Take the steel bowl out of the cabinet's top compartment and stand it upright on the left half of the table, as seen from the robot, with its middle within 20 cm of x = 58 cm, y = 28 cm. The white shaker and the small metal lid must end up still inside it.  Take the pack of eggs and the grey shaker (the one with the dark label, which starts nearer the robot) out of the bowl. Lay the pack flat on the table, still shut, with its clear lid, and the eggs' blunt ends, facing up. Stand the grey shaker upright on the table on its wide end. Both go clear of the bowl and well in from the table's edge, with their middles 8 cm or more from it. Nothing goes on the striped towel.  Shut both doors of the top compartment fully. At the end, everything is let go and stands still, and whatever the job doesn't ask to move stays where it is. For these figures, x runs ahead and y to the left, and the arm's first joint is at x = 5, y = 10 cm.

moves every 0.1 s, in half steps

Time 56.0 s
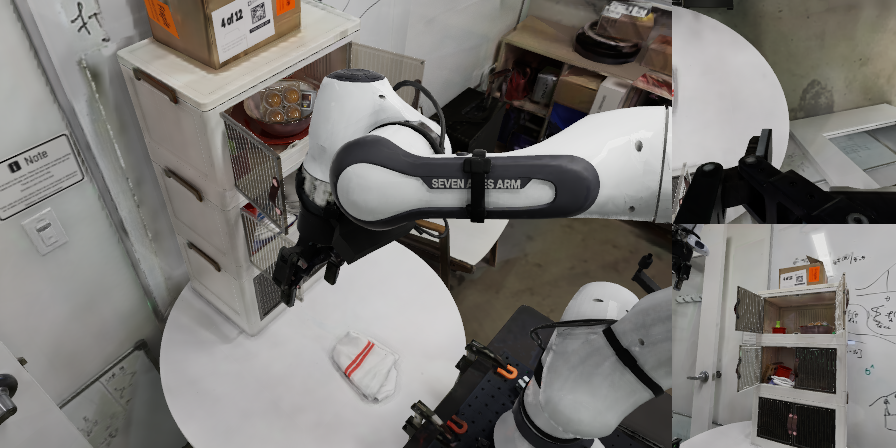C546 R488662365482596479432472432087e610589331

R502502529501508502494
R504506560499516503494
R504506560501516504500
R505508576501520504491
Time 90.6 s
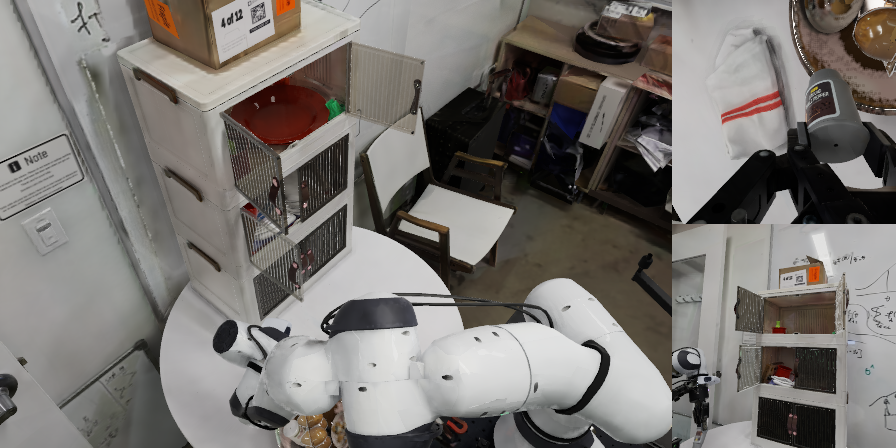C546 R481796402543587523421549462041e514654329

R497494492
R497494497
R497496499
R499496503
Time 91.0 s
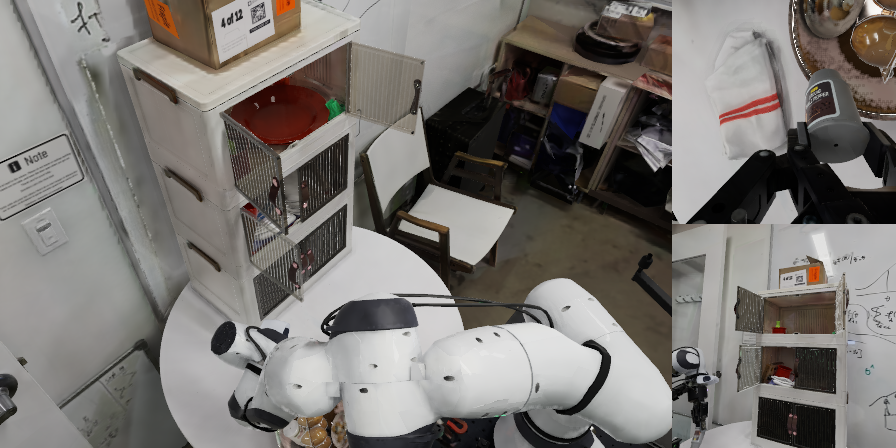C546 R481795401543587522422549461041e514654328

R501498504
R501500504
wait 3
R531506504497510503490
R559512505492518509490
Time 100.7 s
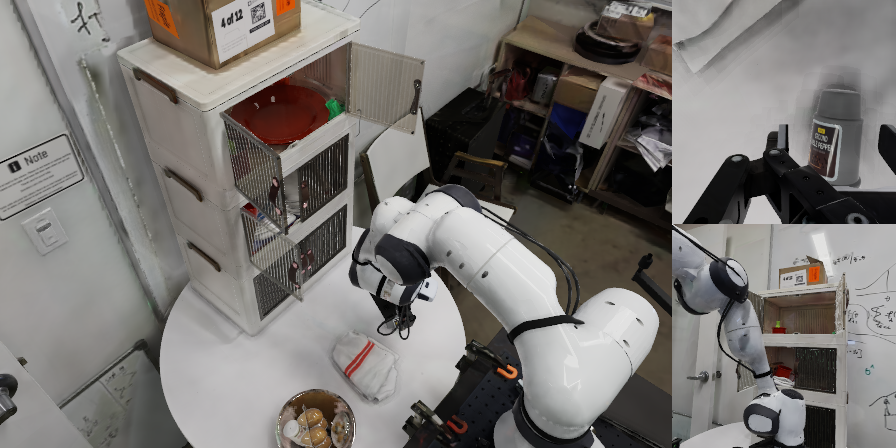C546 R544830465499600498460502592066e539671405

R498500513524506447500
R499504515526506447500
R500508517528504446500
R496508518528504446500e438602369
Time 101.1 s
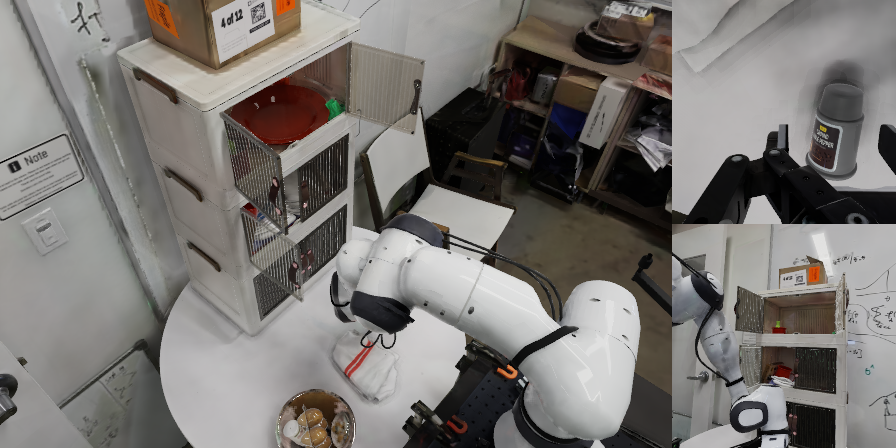C546 R544828464525596508461502592066e525677388

R496512518521504461500e464582409
R496514520514504478500
R497514522506506492500
R498512526501506497500
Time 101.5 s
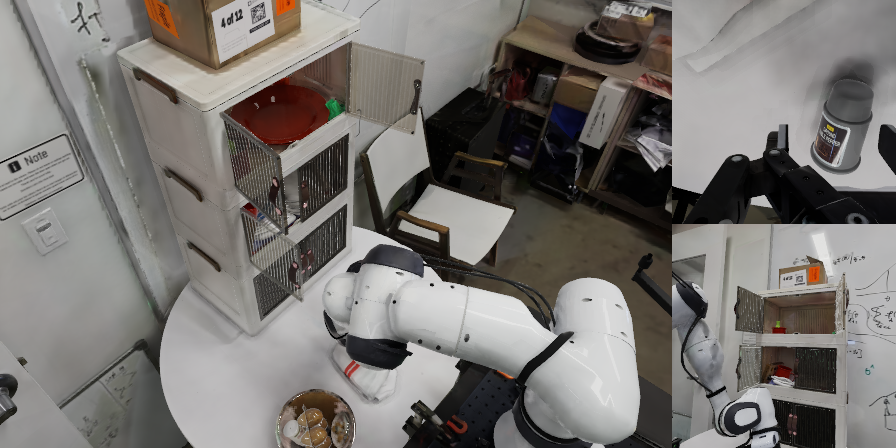C546 R545828464537591516460500592066e520684378

R492510526
R486512522
R481514517
R477514512
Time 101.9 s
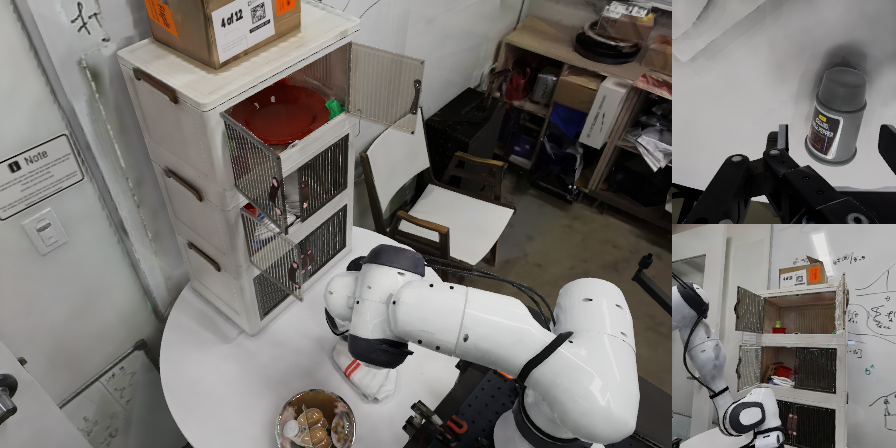C546 R546828466539591514463501593066e521685378

R479512507
R484506503
R492502501
hold
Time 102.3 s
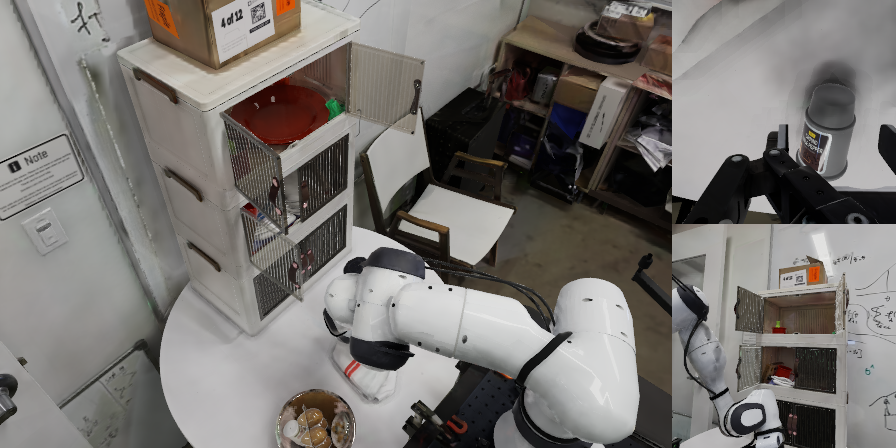C546 R543830467538592515463501593066e522687379

R502496499
R502496499
R501496497
R501496497
R501496497
R501496497
R501496497
R501496497
R501496497
R506506498
R508518499
R511526501
R513536502
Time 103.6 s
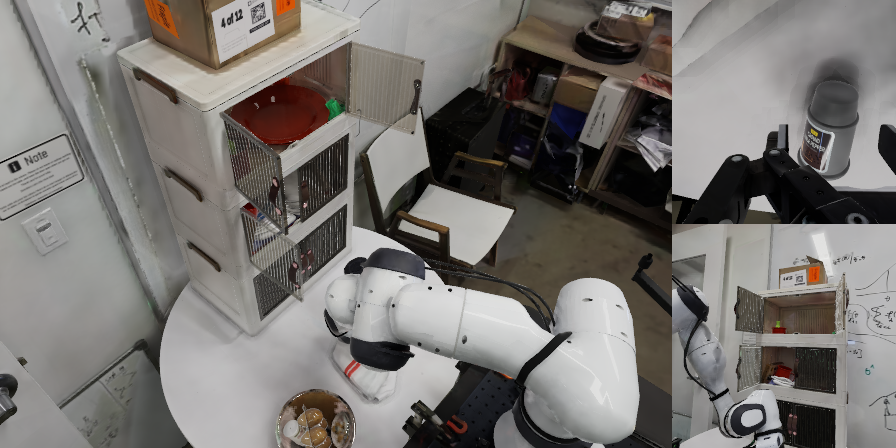C546 R545831467538591514463501593066e522688379

R508534504e517518524
R502530506e516514522
R494522508
R489516510
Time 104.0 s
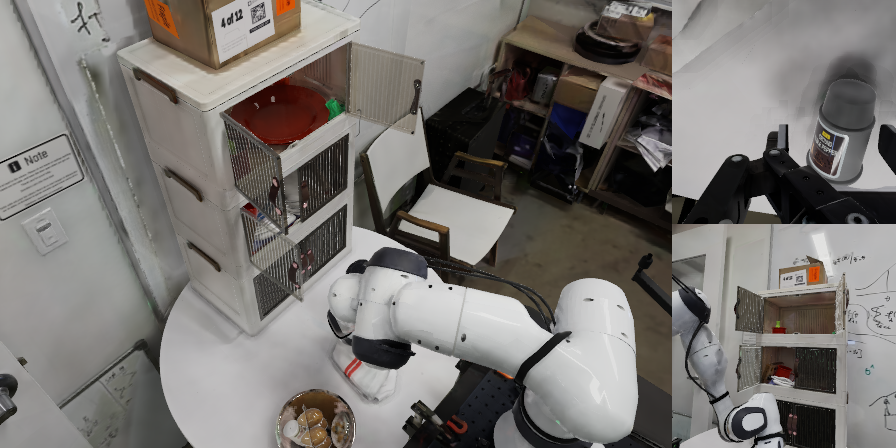C546 R547833466540591513463503593066e523689380

R488514508503500503460
R487514506503500503460
R491514505503500503460
R496512506503498503460
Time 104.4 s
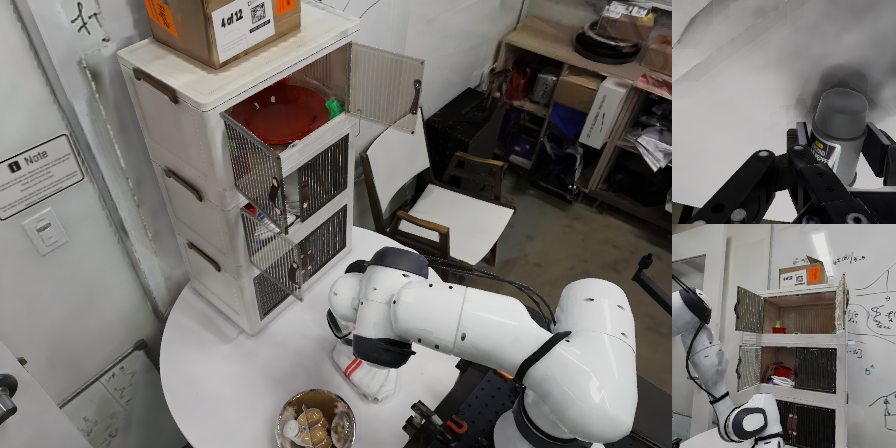C546 R545834467539591514463502593038e523689381

R500508506503498501460
R501506504503498501466
R503506501500500500467
R502506499500500500467
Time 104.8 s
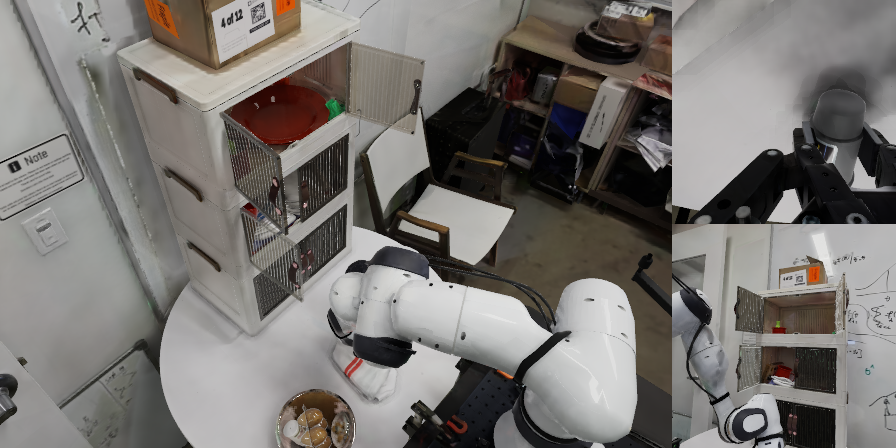C546 R545834468538591515463500593033e524689382

R501506497
R501506497
R501506497
R501506497
R501482497498500511490
R499456496494502521490
R496446493487504536490
R490436489480504547490e565354628
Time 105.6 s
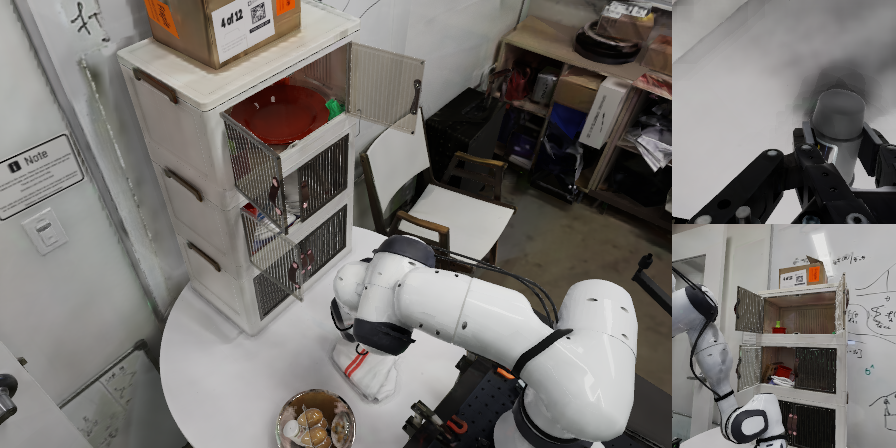C546 R545834469532593516463497593033e525687385

R481438488478504554490e595350647
R472442486478504558490
R470446485478504558490
R469452479480502558490
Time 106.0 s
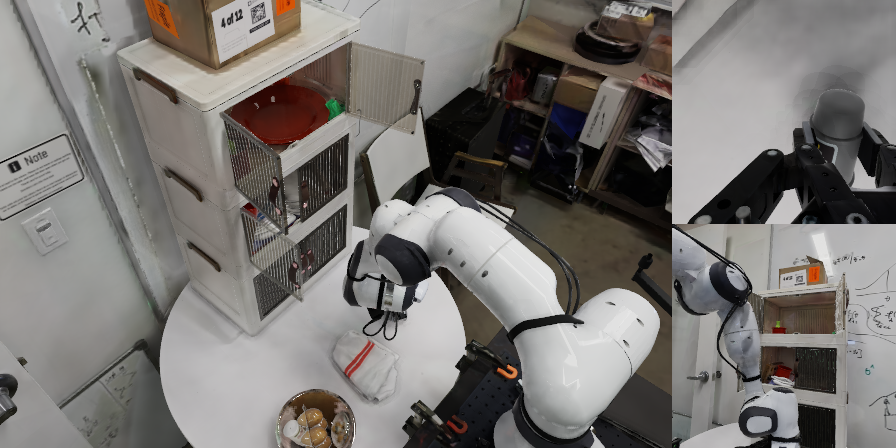C546 R542830471502600505469496595033e544671409

R471460472481500555490
R471468465482498553490
R472474461484498552490
R469480458482498553490
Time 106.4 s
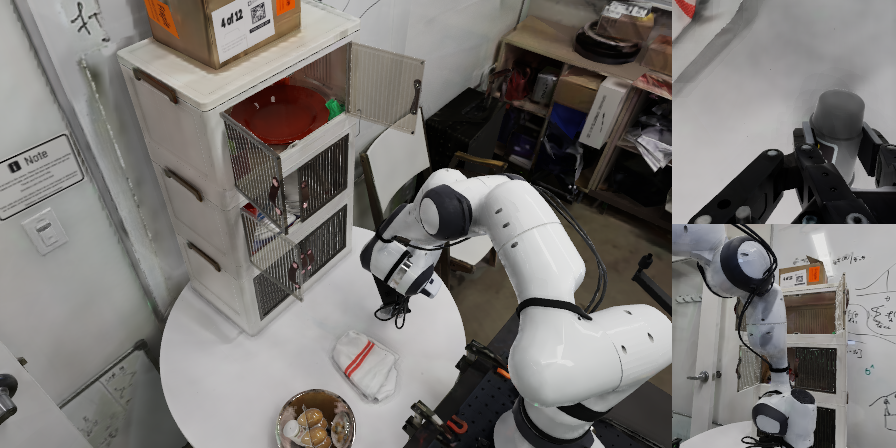C546 R540827473475597500475493596033e567667422

R463482454481496555490
R462484456479496556490
R458488457480496558490
R455492461482496557490
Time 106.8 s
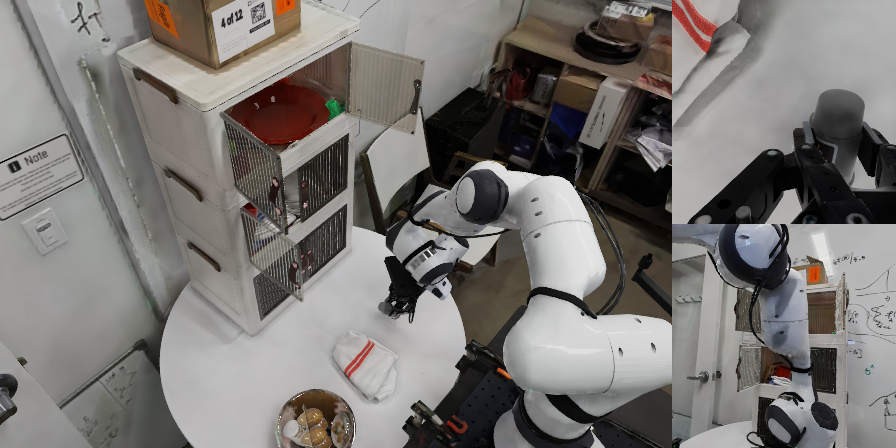C546 R537824471450586493478495597033e585667426

R452496464484498558490
R450498466484498558490
R449498469485500560490
R450498471485500560490
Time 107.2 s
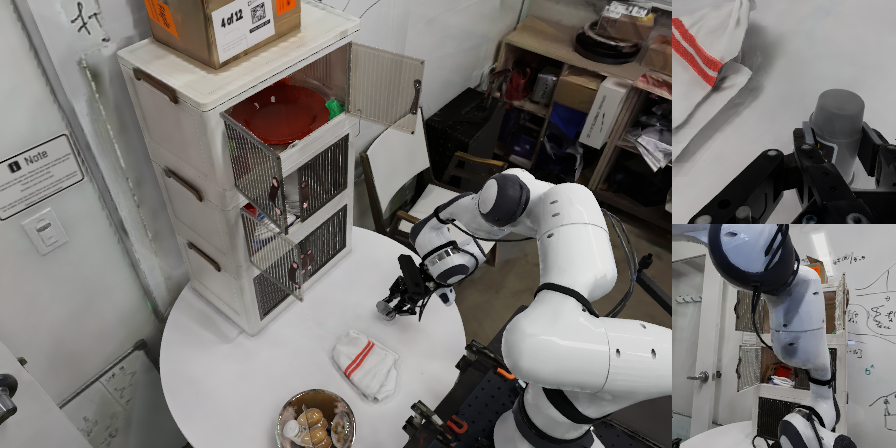C546 R534823470429569489482497598033e596674426

R449498473485498560490
R449498473485498560490
R450500473488498557490
R453502474488498553490e499604473
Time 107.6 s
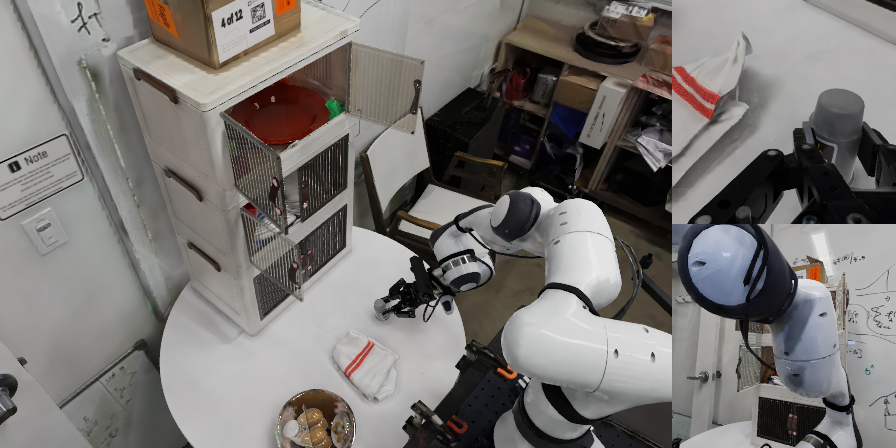C546 R531822470413547488486499599033e603686423

R459514472492496539490e481590477
R464522474494494525490
R464524476497494516490
R466520476498492511490
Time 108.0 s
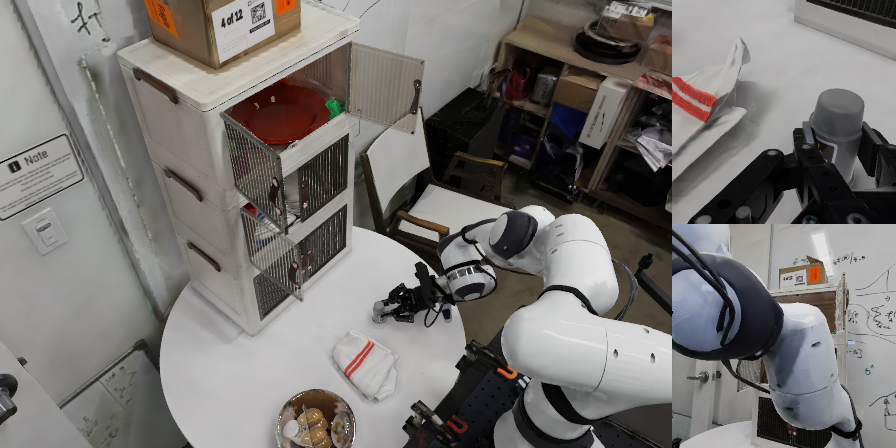C546 R530825470408537488487499599033e604696420

R466516474497492510490
R468516473496492508490
R469516471496490506490e455526492
R471512470496490506490e454520495
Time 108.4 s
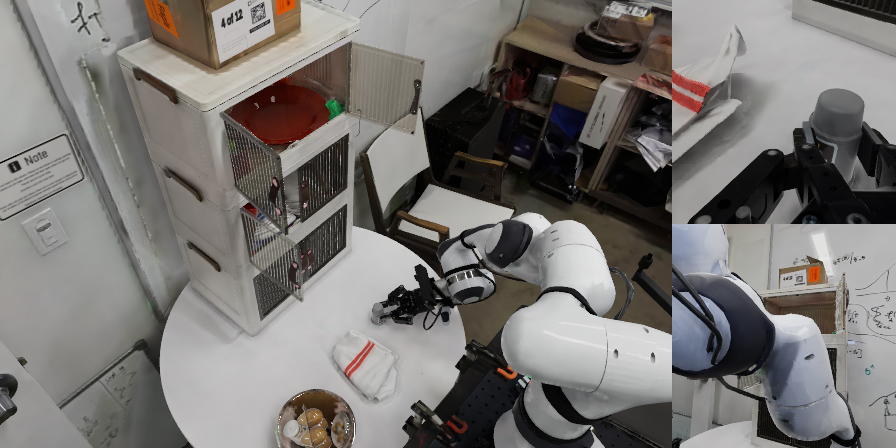C546 R530828471407535489488498599033e602700419

R470506468496490506490
R471502470495490504490
R472502467495492504490
R474502467495492504490
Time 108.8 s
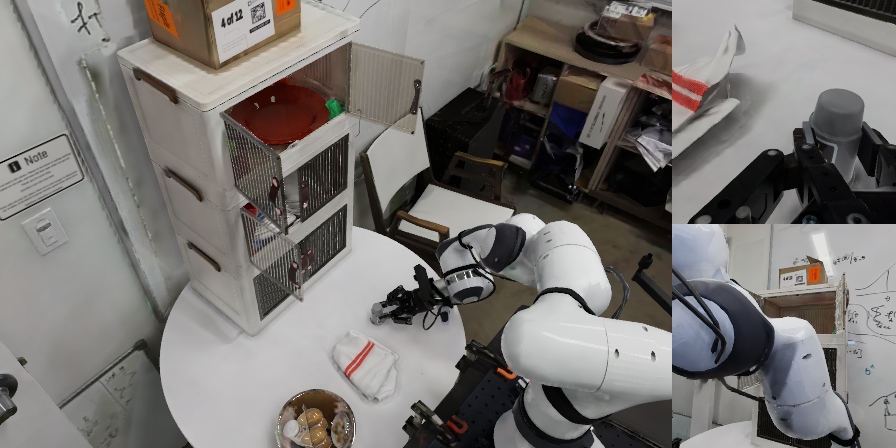C546 R529828471407535488487498599033e600702418

R476502466495492504490
R478502472497492503490
R485502480498494501535
R492502488498496501535
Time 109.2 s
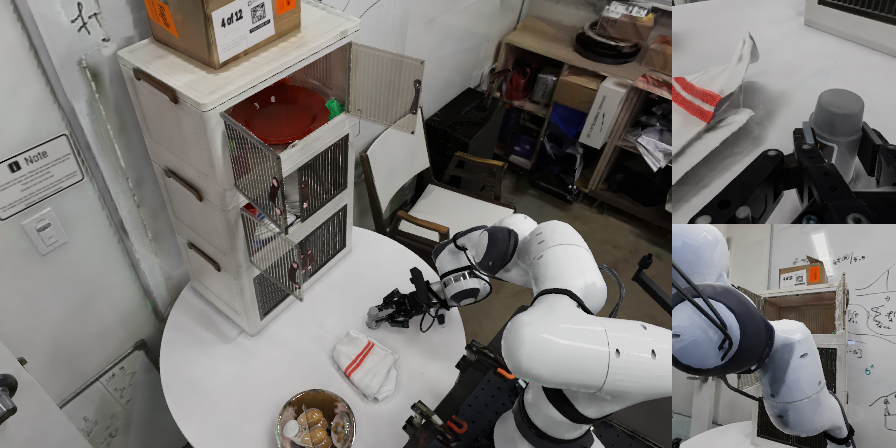C546 R526828467407533484483500599037e597702418

R500502494500500500535
R504498501500500500526
R504494505501502502517
R504494505501502502507
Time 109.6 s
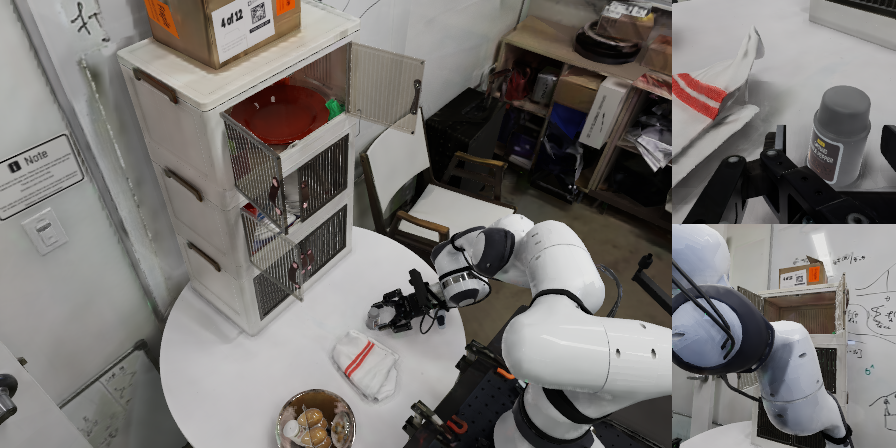C546 R526829466407534484483501599068e596702418

R501494504
R501494504
R501494502
R501496502
R500496500
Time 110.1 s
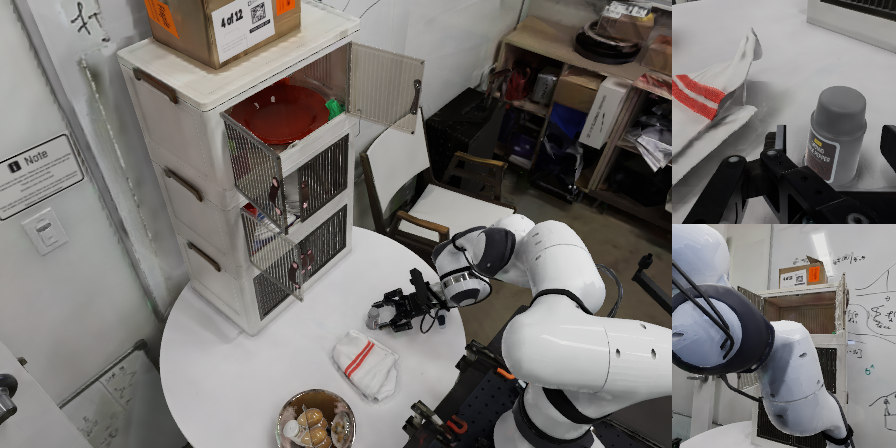C546 R526829467407533484484501599068e597702418

R498496501
R498496501
R497496499
R497496499
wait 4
R524486502
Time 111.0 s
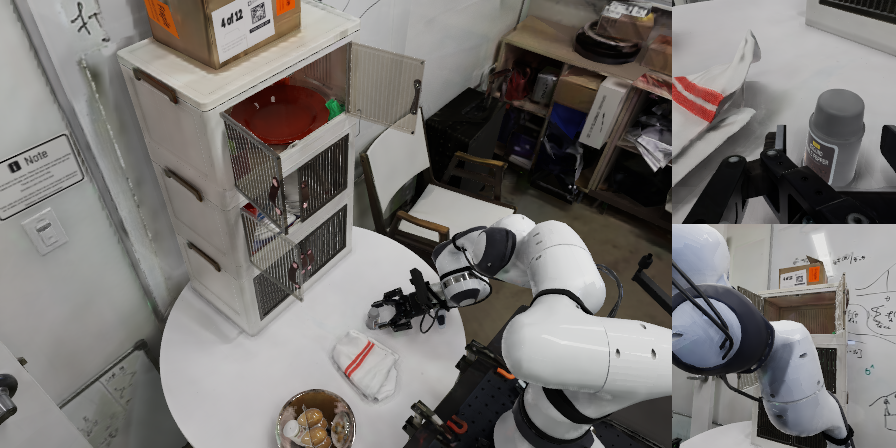C546 R526829467407533485484500599068e597702418

R545472508
R561452511501496497500
R570436508503492497500
R557402500508482491500
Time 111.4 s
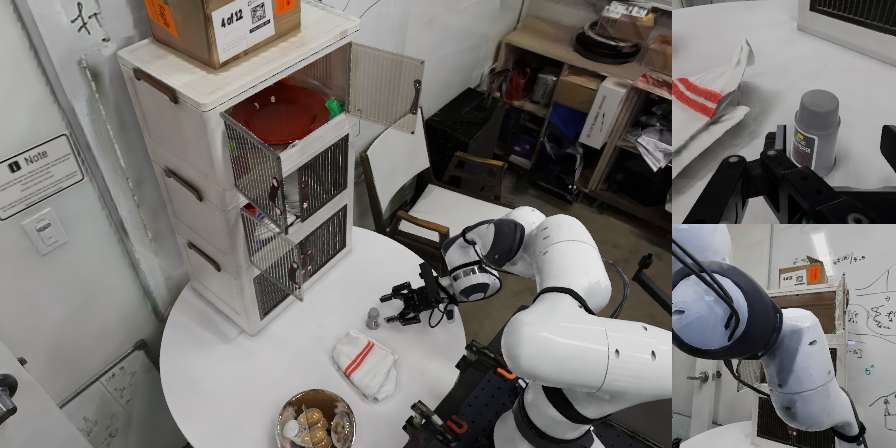C546 R533823470406533486485498599068e601695421

R540374488512474485500
R519364468516464478500
R506366449519456470500e451294530
R493408424522452465492e427316516
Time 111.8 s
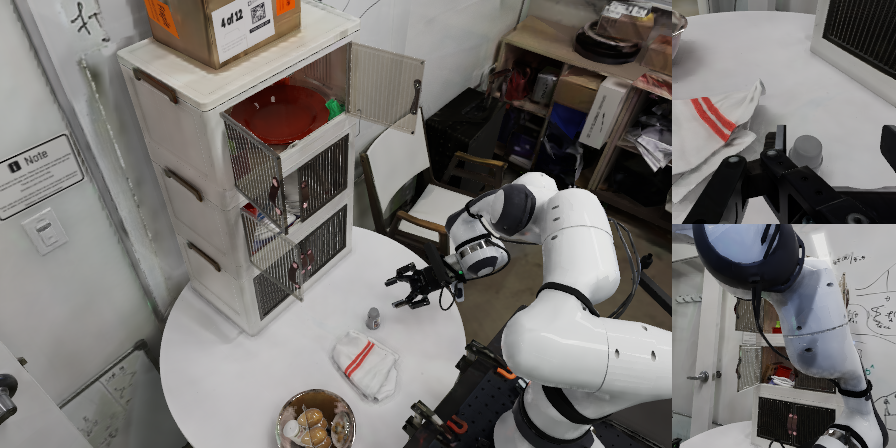C546 R536804470410538477472491595067e601675425

R484448404524450460492
R476482392526448459489
R475500390527448461494
R477504396528450463490
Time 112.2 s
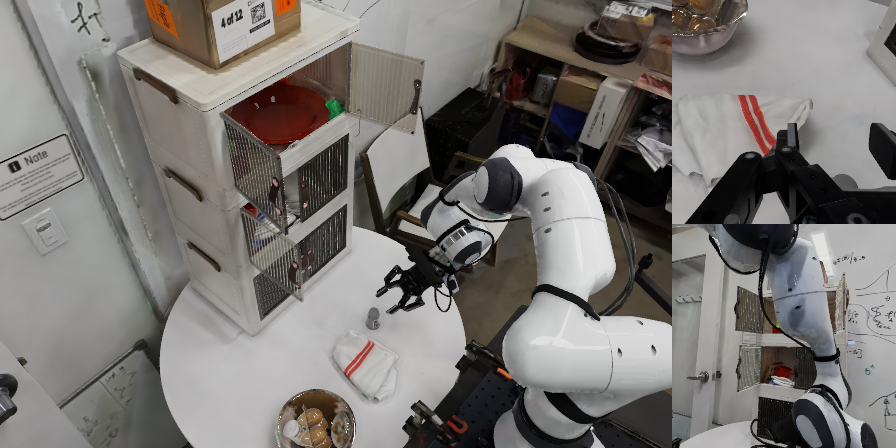C546 R530800456424554463449486585053e589658425

R482504405528452463494
R484500410528452465491
R483496415528452465494
R480494418530450464491
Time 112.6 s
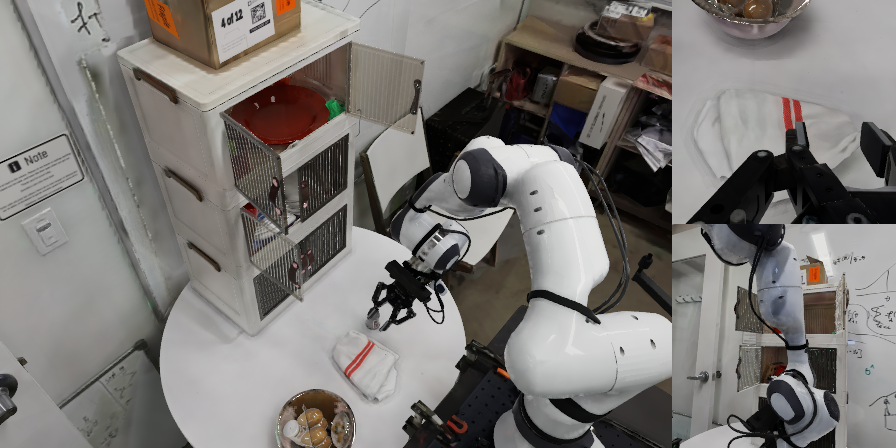C546 R525800441442569456429486569042e577648422

R477494421531450466495
R474492424531452468492
R471492428532452470495
R481492451526464476500
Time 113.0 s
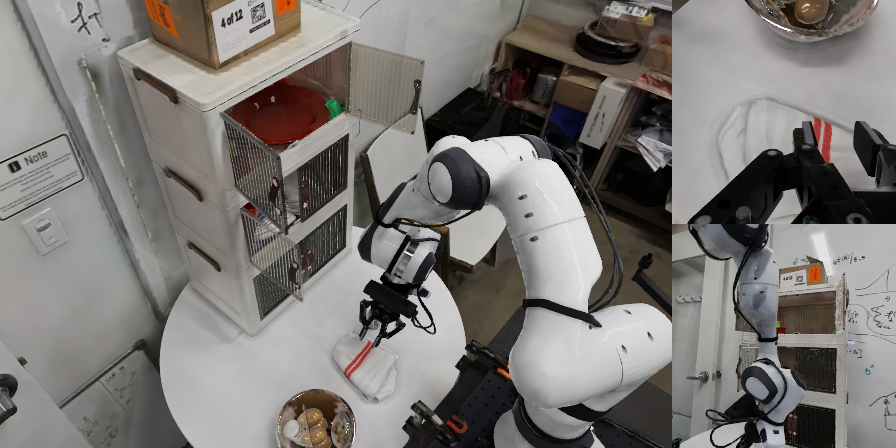C546 R520800429461579454415488552033e565641416

R476492455526466478500
R471492457526466478500
R474492469523472481500
R463490460525472481494
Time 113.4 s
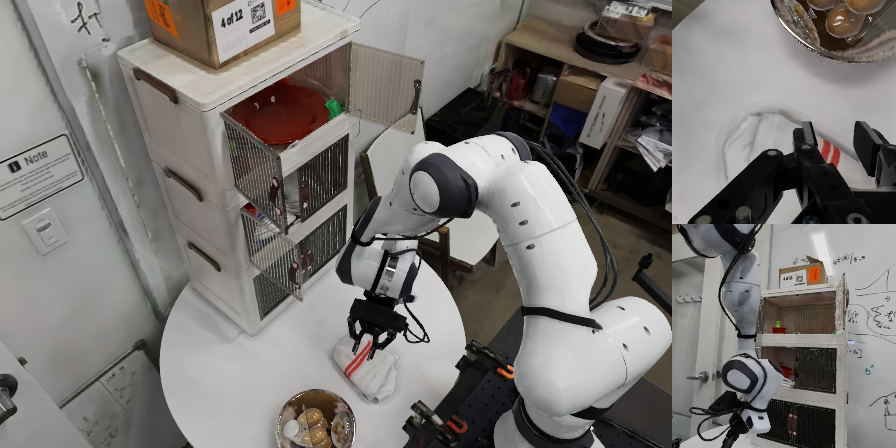C546 R515800418477587457406492534032e553636408

R455490456527472480494
R455490462525474481500
R447488457527474480500
R441488457528472482500
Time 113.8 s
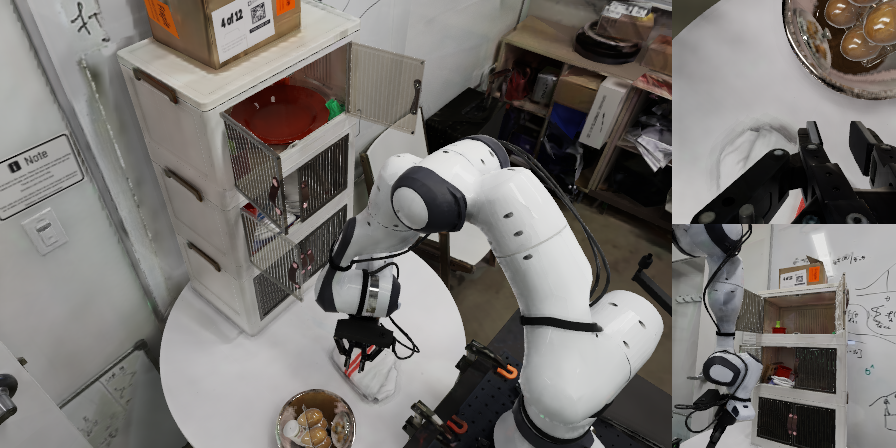C546 R509800408489592463402496519027e543634399

R444488460528474482500
R437486458528474484500
R434486457531474485500
R433486458529474486500
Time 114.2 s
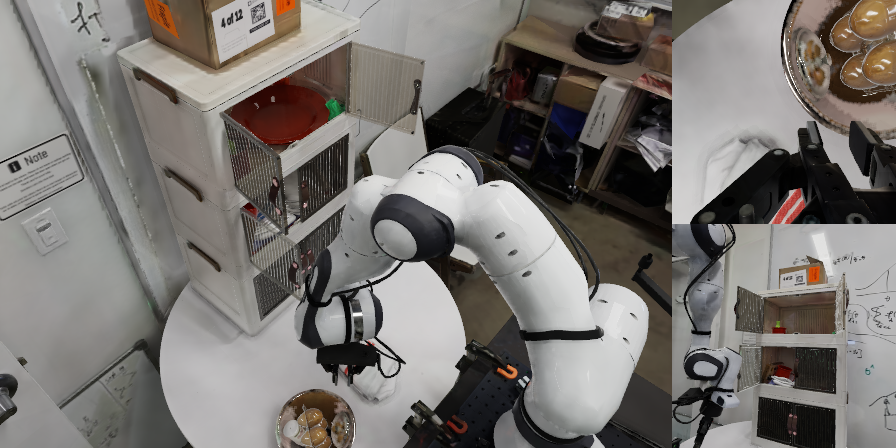C546 R502799398502596472400503504027e533632386

R428486455530474488500
R423486454530472488500
R421486455530474490500
R418486452530474490500
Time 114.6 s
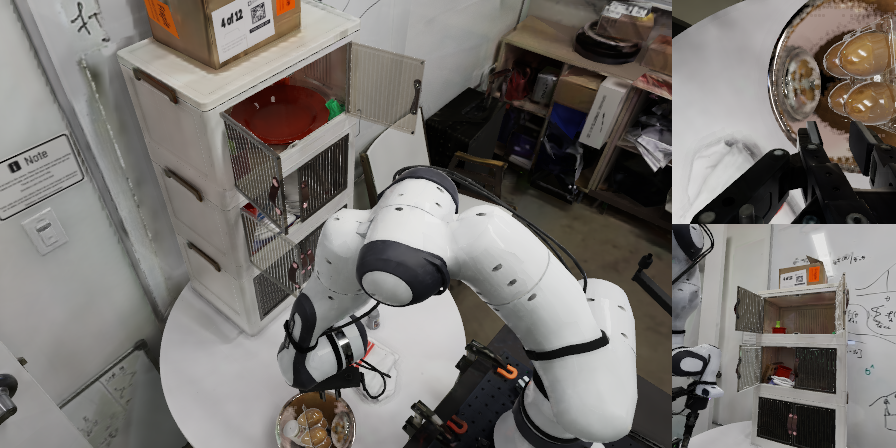C546 R495798388512598484401511490027e524631368

R411486450531472492500
R409488451529474492500
R417506456525476492500
R429524465521480493500
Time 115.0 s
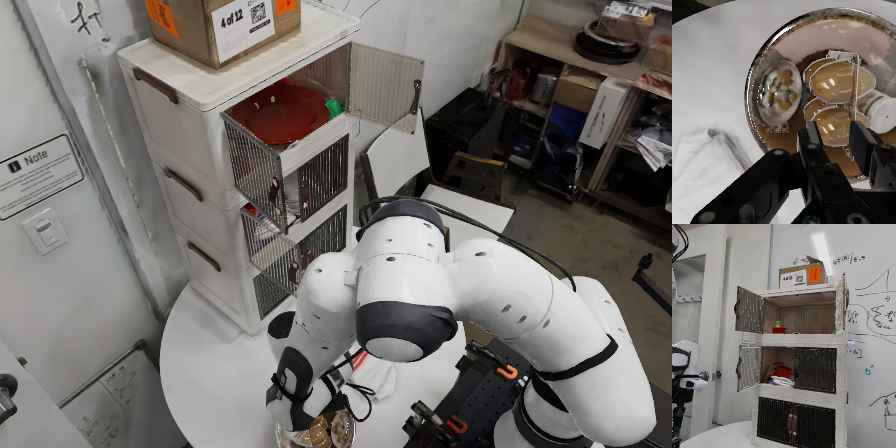C546 R487795380517598497403516480027e521631351

R440536478517484494500
R454548497513490495500
R462548507509496497500
R466544512506498498500
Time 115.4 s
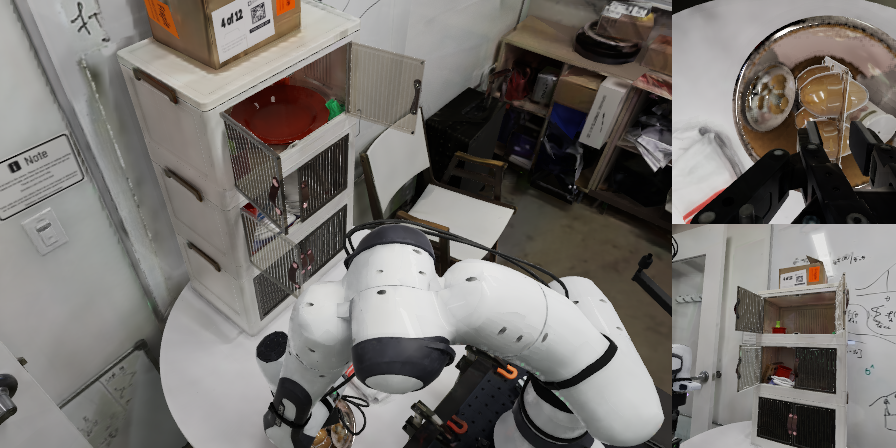C546 R485800376520598503405520475027e518636344

R464538512
R463534509
R463532504
R463530502
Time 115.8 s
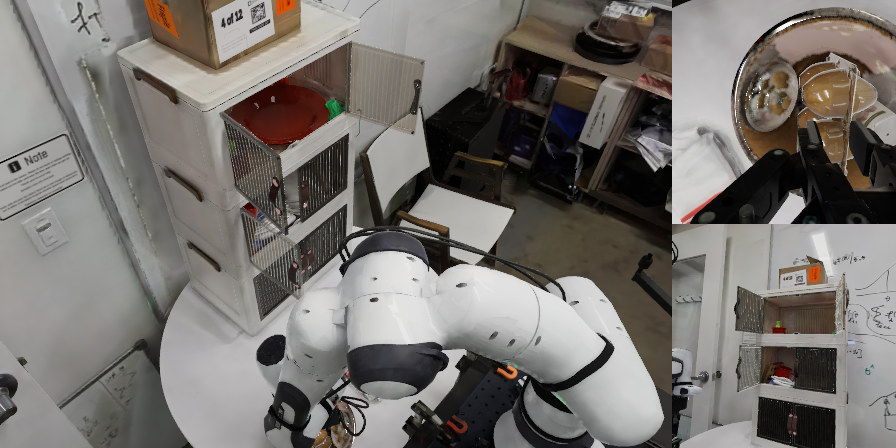C546 R486803377521598504406522475027e517639344

R465530502
R462524500
R461520498
R460516499
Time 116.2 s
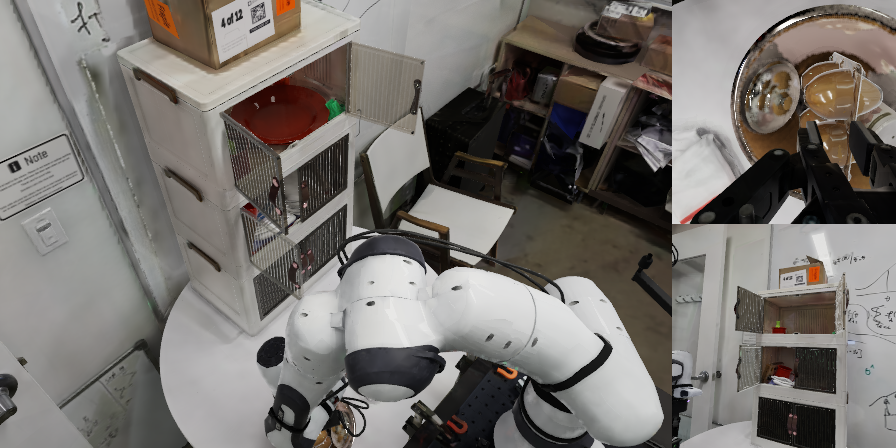C546 R486805378522597504406522475027e516641344

R459514497
R459512497
R465512497
R476510498
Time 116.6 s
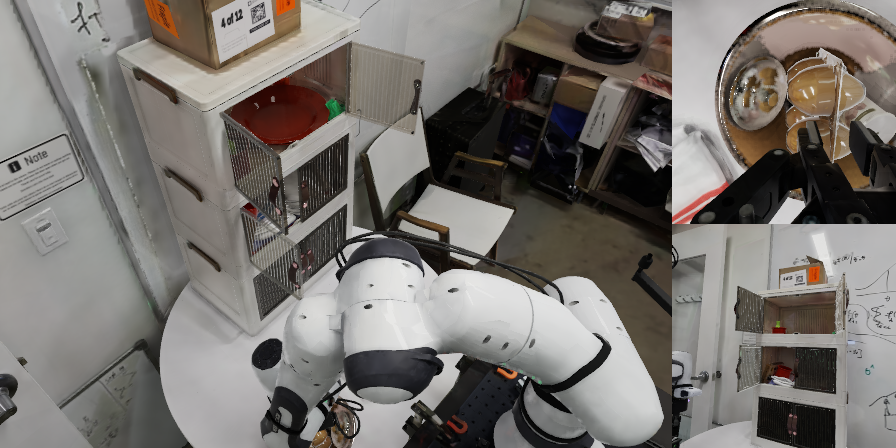C546 R482806378520598505406521474027e515643344

R489508499
R497504499
hold
R502496499
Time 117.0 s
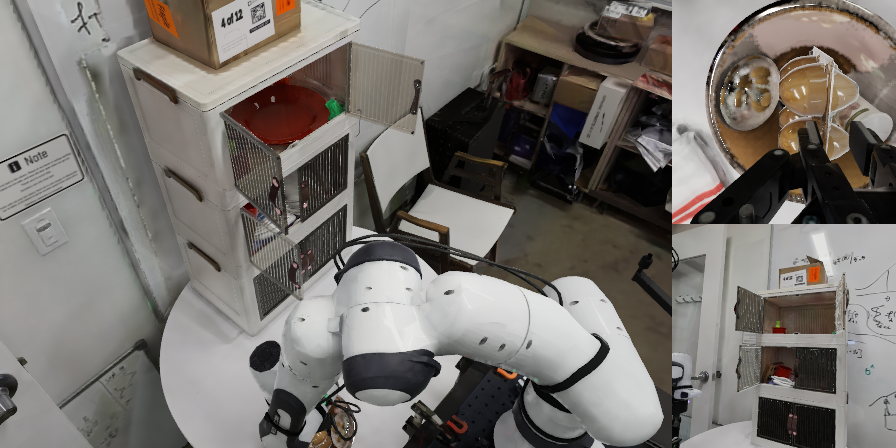C546 R481808378520598505406521475027e515644344

R502494499
R502494499
R502494499
R502494499
R502494499
R502494499
R502494499
R504506501501502502500
R505518502501504504500
R508530504502506506495
R508540506503506508495
R506536506503506508500
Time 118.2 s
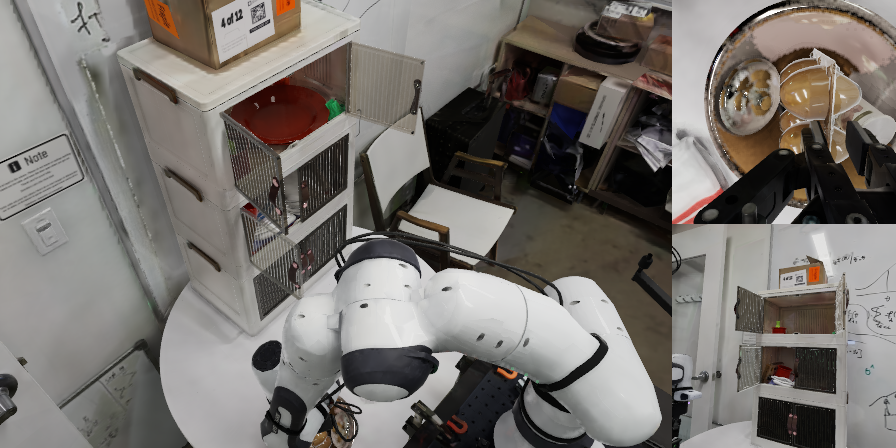C546 R482809378519598504405520476022e515645346

R504530505502504506500
R499522504504504505500
R495516504504502505500
R492514503504502505500
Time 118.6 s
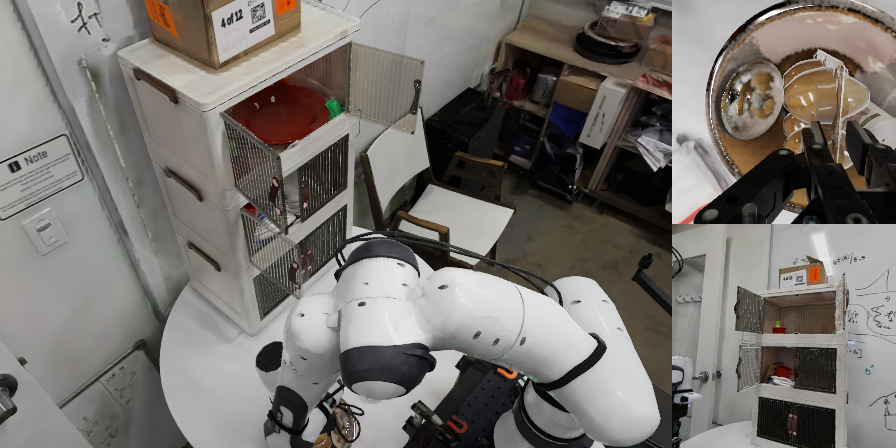C546 R483811378519598504405519477022e514646347

R492514503504502505500
R495514504503502503478
R497512503503500501478
R497508503503498501482
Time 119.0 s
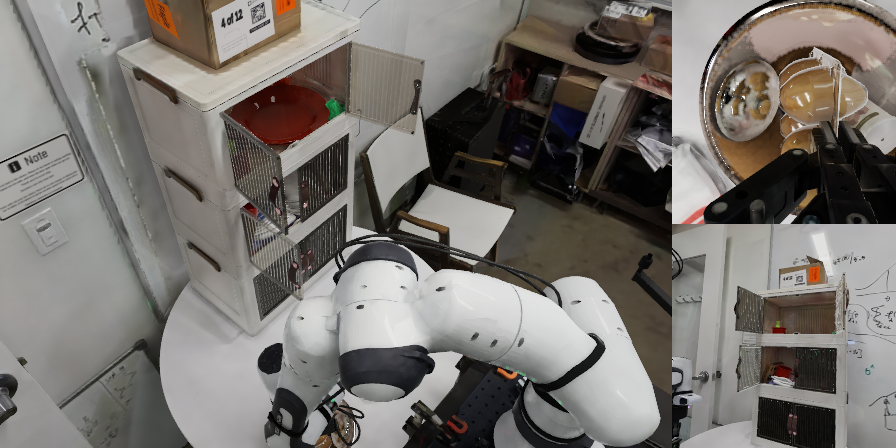C546 R482812378518598504404518479006e514647347

R498504501501498502492
hold
hold
hold
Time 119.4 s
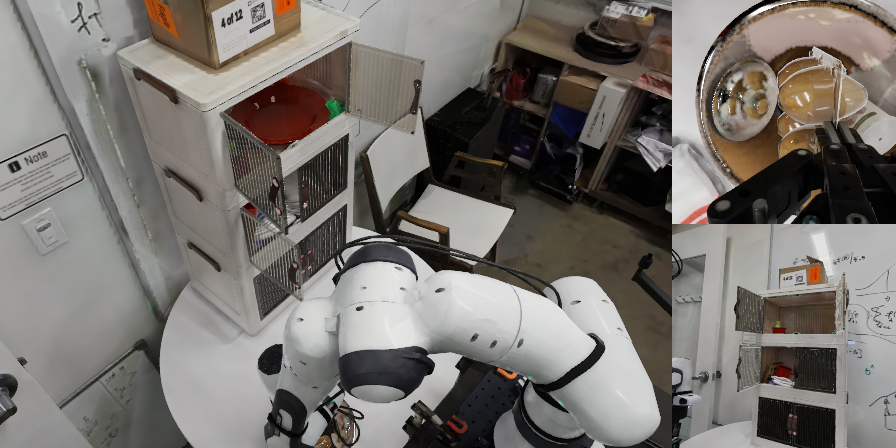C546 R482812378517598505404518479004e514648347

hold
hold
hold
hold
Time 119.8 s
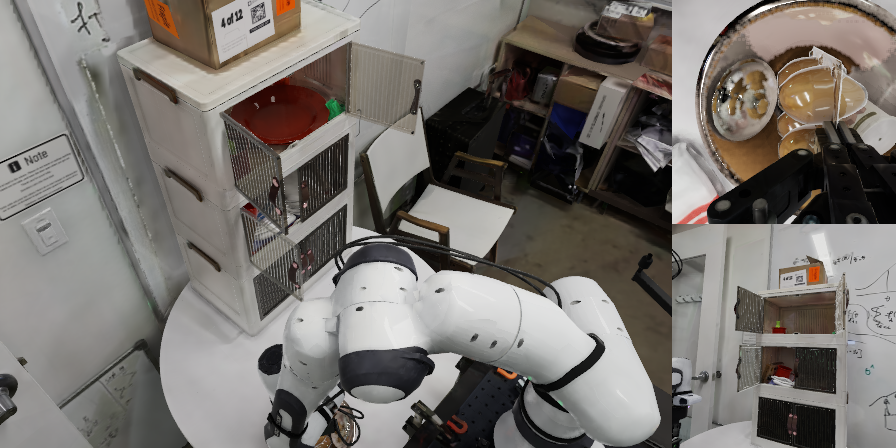C546 R482812378517598505404518478003e514648346

R503476501
R503452501
R503426501
R503400501
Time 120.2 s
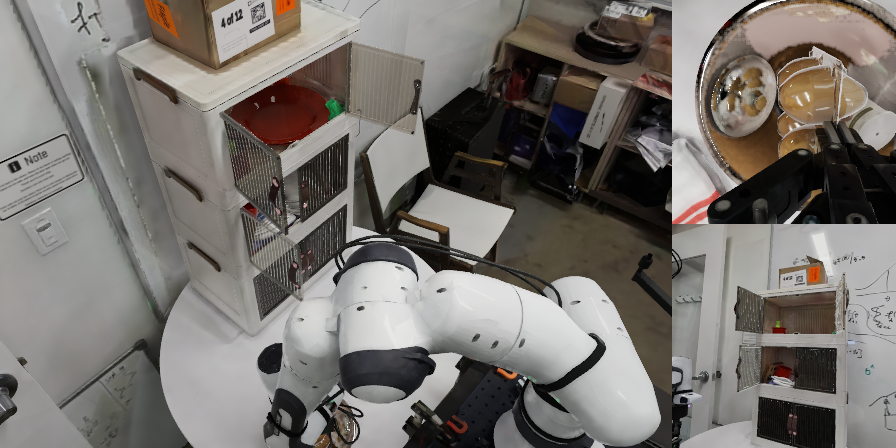C546 R481810379516599506404517478003e515646346

R508380497
R514370493
R525370485497512491497
R533374480495520487497
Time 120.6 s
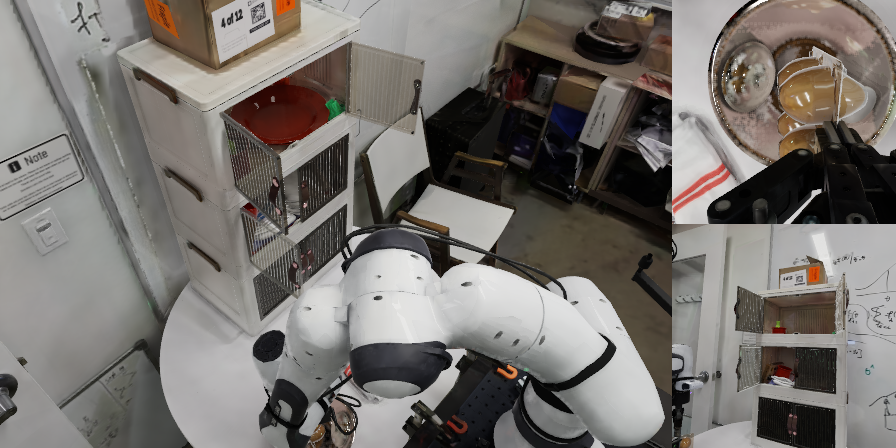C546 R479798380515599507404516478003e518636343

R540382476494534483497
R543392471496544482497
R547400469495550480497
R547404469497552480497
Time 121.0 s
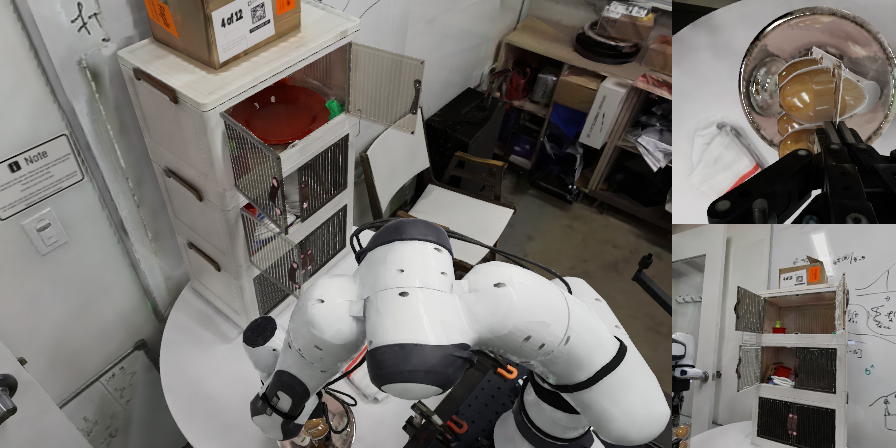C546 R481786378522597503403522494003e522627338

R540424474497540484497
R533442480498528488497
R531458485497518492497
R530468488497514492497
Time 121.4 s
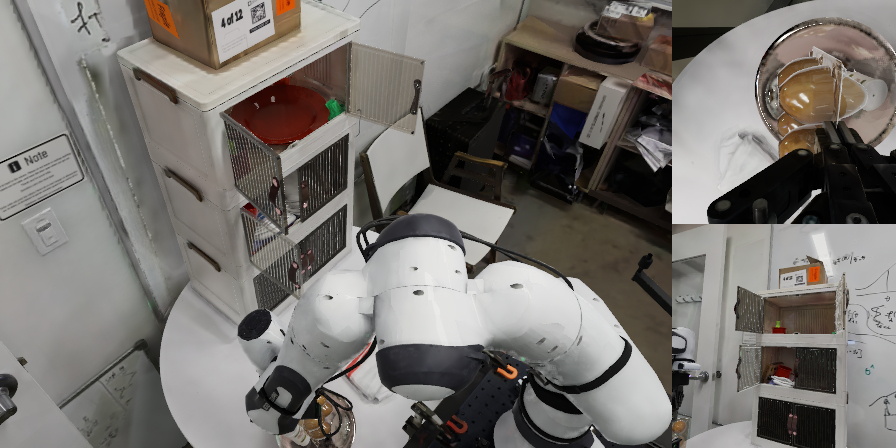C546 R483781376525597501403525504003e525624337

R526470491497510492497
R524470490498510494497
R518470492496508495497
R513476494
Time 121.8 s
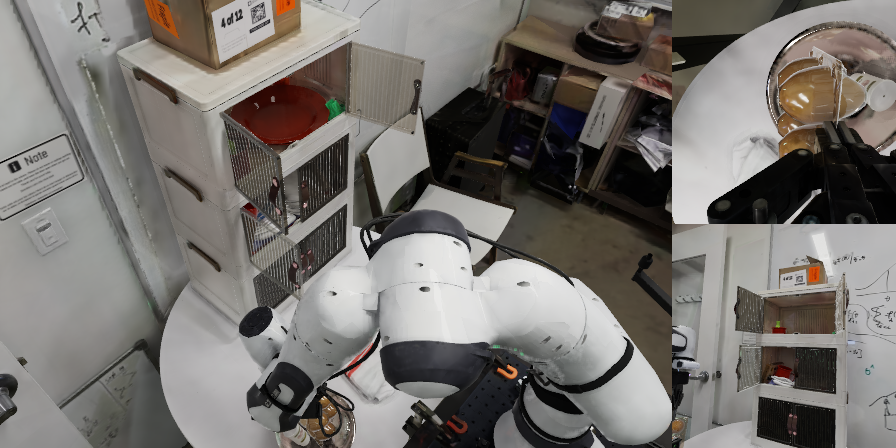C546 R485779375527596499404527508003e526622337

R508484497
R503494501
hold
R499508503
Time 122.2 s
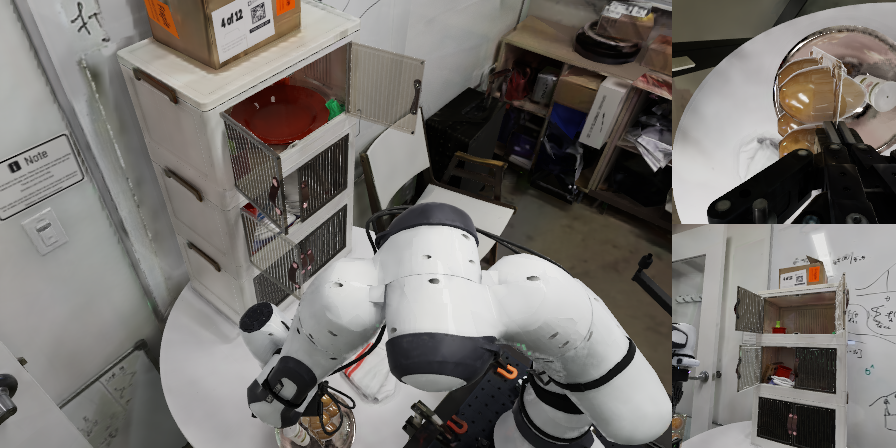C546 R486777374528596498404528509003e527620337

R499508503
R497508503
R497508503
R497508503
R497508503
R497508503
R494506502
